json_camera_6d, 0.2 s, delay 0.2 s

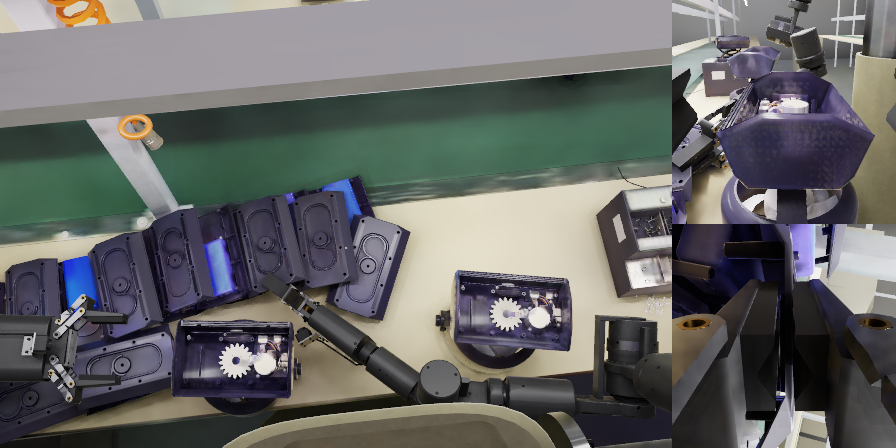R -107 104 1188, -76 -50 41, -26 -35 -90, 5. L -310 181 1001, 100 -1 -8, -2 95 -32, 76. Camera 1232, 0 -33 -95
{"right": {"position": [-0.107, 0.104, 1.188], "rotation": [-0.593, 0.792, -0.143, -0.257, -0.355, -0.899], "gripper": 0.005}, "left": {"position": [-0.310, 0.181, 1.001], "rotation": [-0.080, -0.320, -0.944, -0.020, 0.947, -0.320], "gripper": 0.076}}

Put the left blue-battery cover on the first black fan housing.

{"right": {"position": [-0.098, 0.099, 1.175], "rotation": [-0.595, 0.790, -0.147, -0.251, -0.357, -0.900], "gripper": 0.000}, "left": {"position": [-0.310, 0.181, 1.001], "rotation": [-0.080, -0.320, -0.944, -0.020, 0.948, -0.319], "gripper": 0.078}}
